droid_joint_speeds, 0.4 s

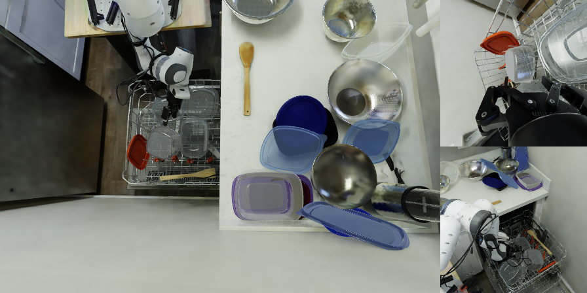R joints 25 52 -4 -115 -118 141 79, 559 105 -238, 64 -38 -67, -58 33 -74, 87. Camera 859 327 752, -15 2 -99, 9 100 0

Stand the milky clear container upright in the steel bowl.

[0.02, 0.03, -0.02, 0.02, 0.00, 0.01, 0.02, 0.00]
